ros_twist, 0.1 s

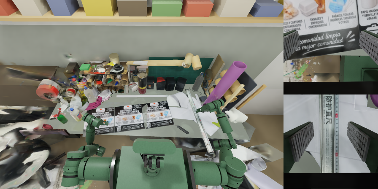R 575 -521 85, 32 3 -95, 10 -100 0, 53. L 390 432 111, 28 -2 -96, 2 -100 2, 85. Camera -90 38 1190, 62 3 -79, 4 -100 -1

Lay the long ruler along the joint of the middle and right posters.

right_twist: {linear: {x: 0.040, y: 0.018, z: -0.126}, angular: {x: 0.00, y: 0.00, z: 0.00}}
right_gripper: {position: 0.056}
left_twist: {linear: {x: 0.000, y: 0.000, z: 0.000}, angular: {x: 0.00, y: 0.00, z: 0.00}}
left_gripper: {position: 0.085}
